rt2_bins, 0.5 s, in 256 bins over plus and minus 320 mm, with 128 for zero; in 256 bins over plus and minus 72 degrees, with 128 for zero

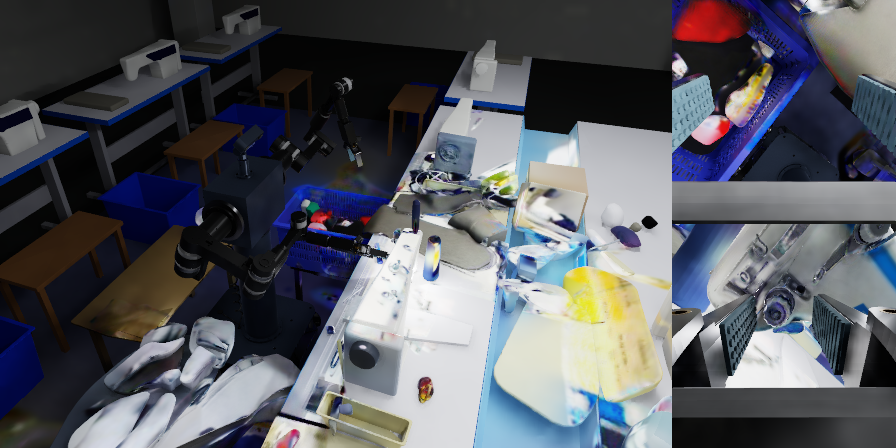R 624 -31 130, 100 -3 -1, -1 -71 71, 39. L 343 496 202, 30 0 -95, 62 -76 20, 84. Base. Camera 960 -1485 1285, -28 78 -56, 94 34 0

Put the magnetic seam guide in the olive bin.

0 118 129 136 128 128 128 133 128 128 128 128 128 128 0 128 128 128
